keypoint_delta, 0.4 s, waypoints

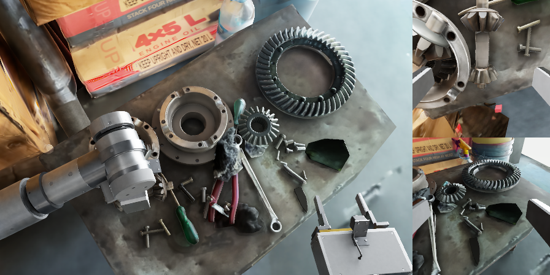R 310 759 142, -8 37 93, 100 3 7, 80. L -98 792 186, -1 100 -1, 24 0 -97, 80. Camera 938, 6 94 34, 100 -6 0

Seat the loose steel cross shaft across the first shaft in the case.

R500500500504500500495499500 L500508500483500575518499429
